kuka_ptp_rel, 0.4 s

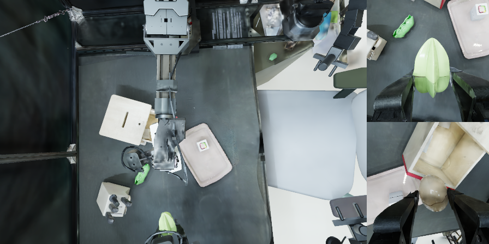R joints -6 30 -24 -3 99 70, 43 -31 147, 3 -27 -96, 26 -93 27, 38. L joints 11 -44 49 3 49 -5, 57 223 204, 14 -56 -82, -97 -24 0, 43. Camera -1 -1 810, -1 -12 -99, -100 7 0

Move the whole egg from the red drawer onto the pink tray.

R: PTP_REL {A1 8.71, A2 6.58, A3 -8.26, A4 -7.21, A5 -2.45, A6 -32.55}
R: GRIP(26.4)
L: GRIP(32.3)
